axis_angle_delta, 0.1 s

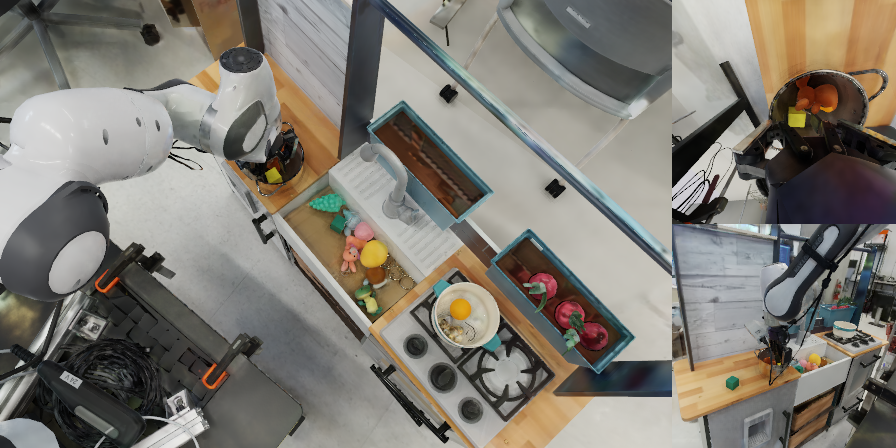R 657 111 34, -11 -12 -99, 96 -26 -8, 45. Camera 422 -280 1064, 22 19 -96, 66 -75 0

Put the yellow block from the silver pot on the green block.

position: 0.3 0.0 -0.2; rotation: 0.65 -0.76 -0.03 1.2; gripper: 4.4
